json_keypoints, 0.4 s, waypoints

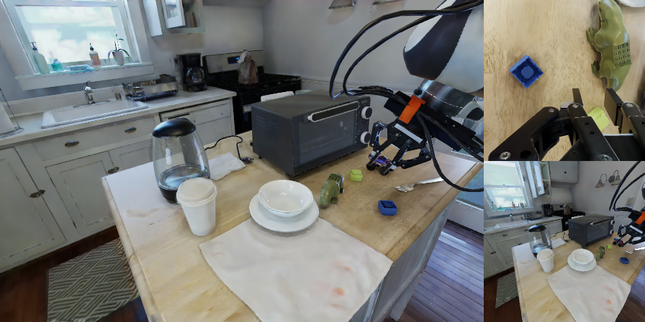R 482 -87 110, 39 11 -92, 92 4 39, 30. Camera 289 477 404, 71 -53 -46, -63 -78 -6
{"arm": {"points": [435.8, -100.5, 220.0, 459.1, -88.2, 100.3, 505.0, -86.1, 119.9]}}

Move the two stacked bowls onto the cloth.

{"arm": {"points": [455.5, 21.1, 187.0, 506.9, 44.3, 78.1, 542.6, 59.9, 109.9]}}
